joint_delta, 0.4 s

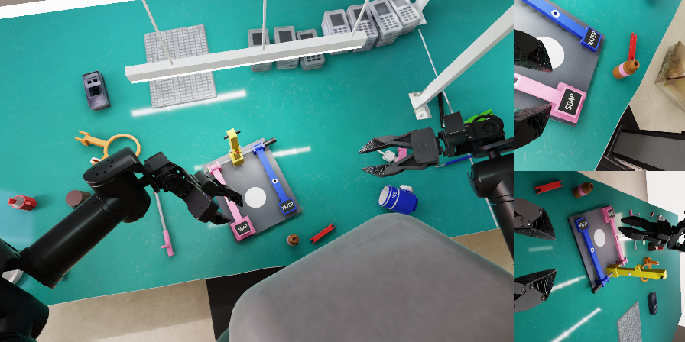R joints 15 -42 -15 -104 -13 5 85, 335 -265 150, 14 84 -53, 99 -16 0, 40. L joints -48 53 -76 -98 -1 -20 -67, 287 89 66, -36 -48 -80, -59 78 -21, 43. Camera 168 51 861, 27 -6 -96, -21 -98 0

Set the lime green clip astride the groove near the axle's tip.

R500500500500500500500499 L734692626512717482744501
